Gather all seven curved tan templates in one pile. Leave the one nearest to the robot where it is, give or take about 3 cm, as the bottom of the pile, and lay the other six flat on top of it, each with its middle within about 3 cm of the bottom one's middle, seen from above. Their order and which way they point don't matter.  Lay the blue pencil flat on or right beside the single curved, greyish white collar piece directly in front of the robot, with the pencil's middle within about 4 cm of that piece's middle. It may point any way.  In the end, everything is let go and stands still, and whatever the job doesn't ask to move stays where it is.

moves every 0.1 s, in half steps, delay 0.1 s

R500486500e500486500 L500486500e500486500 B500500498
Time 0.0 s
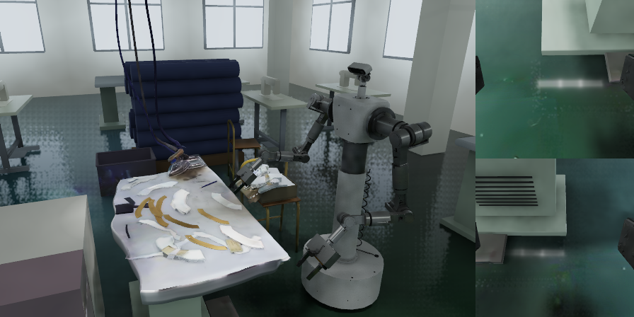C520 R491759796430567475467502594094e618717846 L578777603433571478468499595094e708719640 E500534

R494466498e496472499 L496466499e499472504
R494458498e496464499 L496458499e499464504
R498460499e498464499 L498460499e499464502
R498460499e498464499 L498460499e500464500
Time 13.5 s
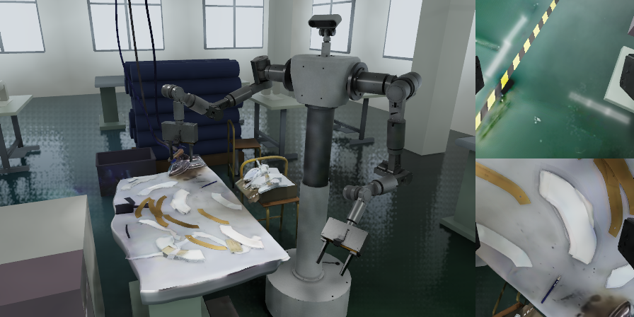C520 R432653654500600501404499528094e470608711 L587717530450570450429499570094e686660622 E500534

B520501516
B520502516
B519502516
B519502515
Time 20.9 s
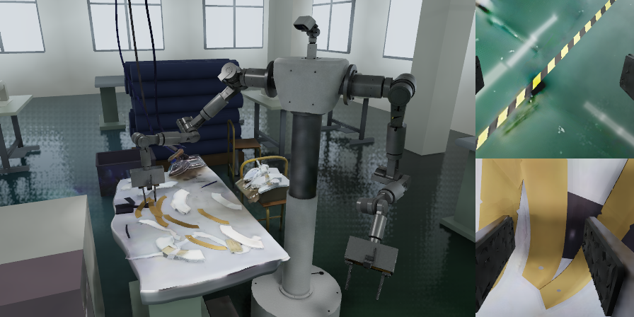C520 R386715668501600500406501467045e438640724 L606717496464570439414499550094e680660609 E450550

R503504496
R501506496500498500500
R501506496
R503504496
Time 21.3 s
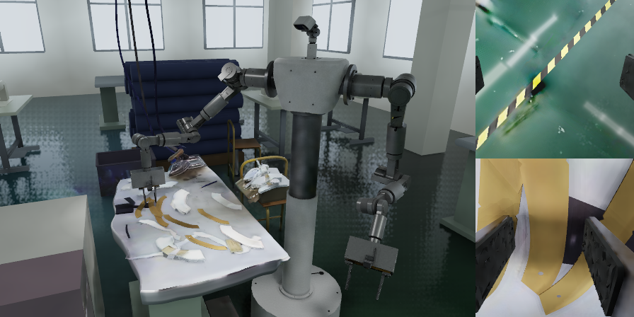C520 R387716667501600500406501467045e439641723 L606717496464570439414499550094e680660609 E450550

R503504496
R503506494
R503506494
R501506496
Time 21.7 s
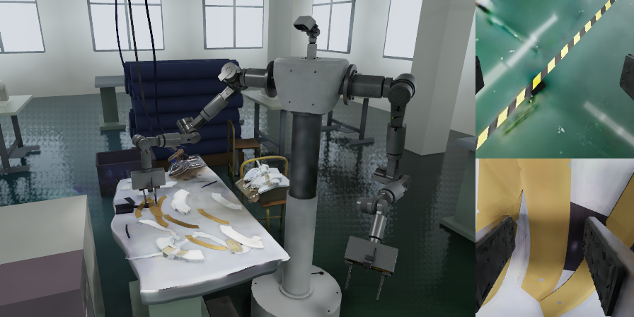C520 R387717666501600500406501466045e439641723 L606717496464570439414499550094e680660609 E450550

R501504496500498500500
R502504498
R500506500
R500508500
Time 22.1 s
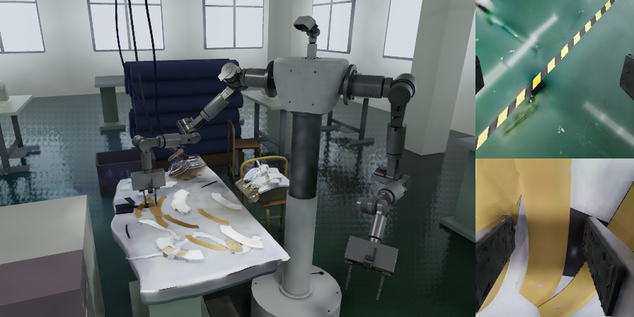C520 R387718666501600500406501466045e439641722 L606717496464570439414499550094e680660609 E450550

R500504498
R500504500
R500506500
R502506500
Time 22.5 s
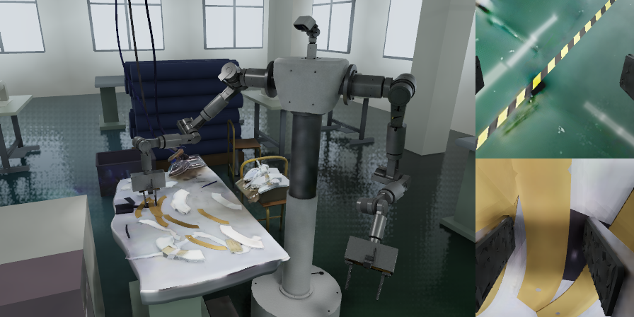C520 R387720666501600500406501466045e440641722 L606717496464570439414499550094e680660609 E450550

R500506498
R500506500
R500500500
R500500500
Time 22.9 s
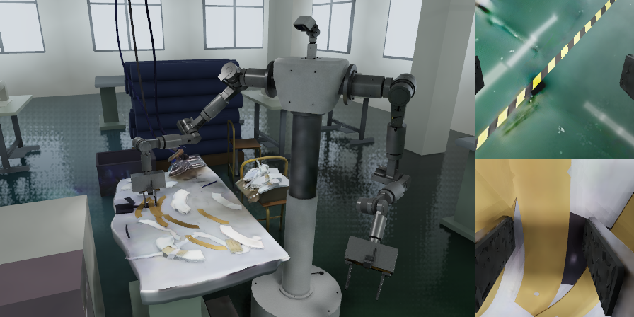C520 R387720665501600500406501465045e440642722 L606717496464570439414499550094e680660609 E450550

R502500500
R500496500
hold
R500500500500500500460
R502500500500500500460
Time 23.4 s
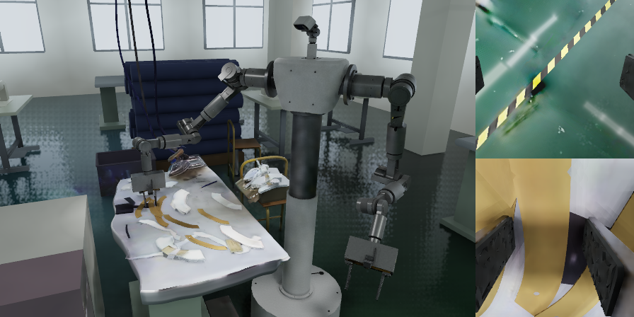C520 R387720665501600500406501465036e440642722 L606717496464570439414499550094e680660609 E450550

R500498500500500500473
R500500500500500500473
R500500500500500500473
R500490500
R500480500
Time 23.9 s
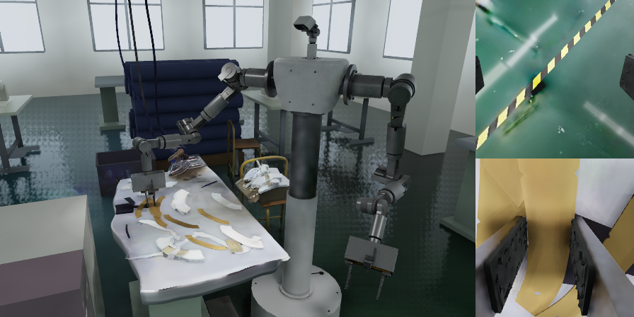C520 R388720665501600500406501465028e440641722 L606717496464570439414499550094e680660609 E450550

R500456500
R500438500
R500460500
R500490500
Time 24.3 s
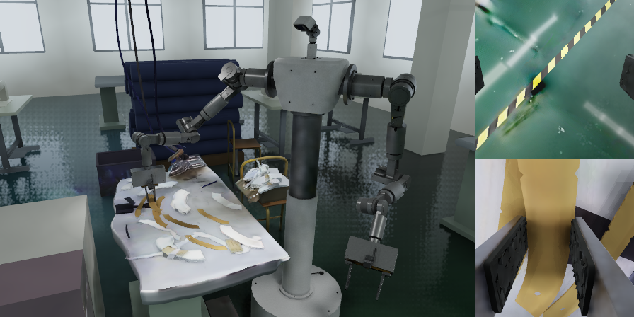C520 R388712665501600500406501465028e438640723 L606717496464570439414499550094e680660609 E450550

hold
hold
R524490492500496500490
R548482484500492500490
